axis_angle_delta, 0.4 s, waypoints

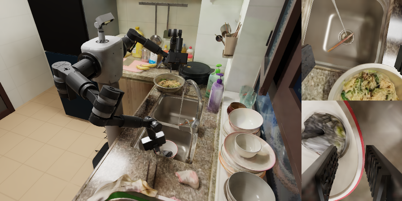R 507 -300 -111, 17 13 -98, -78 -59 -21, 27. L 492 200 238, 8 -46 -88, -98 -18 0, 80. Camera 746 -1068 842, -28 78 -56, 94 34 0

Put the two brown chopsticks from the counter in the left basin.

right position: 0.3 -0.3 12.4; rotation: -0.40 0.52 -0.76 1.1; gripper: 2.8
left position: 0.0 0.0 0.0; rotation: -0.10 0.96 0.25 0.1
